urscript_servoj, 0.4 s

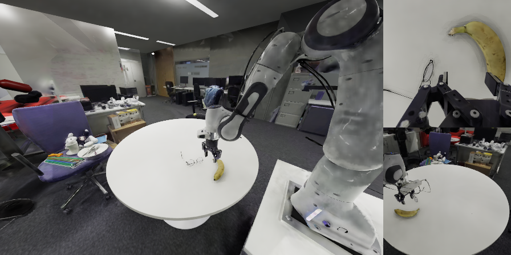R joints -21 17 26 -142 -20 157 -63, 468 64 80, 0 -1 -100, -100 9 0, 68. Camera 168 542 571, 63 -64 -44, -72 -70 0
servoj([-0.3680, 0.2948, 0.4576, -2.4723, -0.3543, 2.7317, -1.1032])
rq_move(58)

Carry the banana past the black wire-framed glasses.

servoj([-0.5398, 0.1310, 0.6211, -2.7234, -0.2404, 2.8344, -1.6444])
